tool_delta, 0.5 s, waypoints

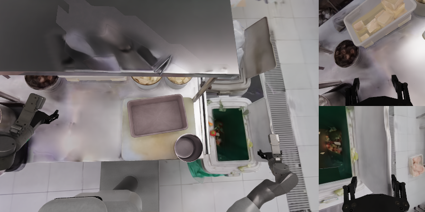R 638 1023 13, 37 85 38, 91 -41 2, 72. L -408 756 174, 2 73 68, 90 29 -34, 71. Camera 1054, 5 97 24, 100 -5 0

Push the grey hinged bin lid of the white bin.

R505429489498497499500 L500500500500500500501
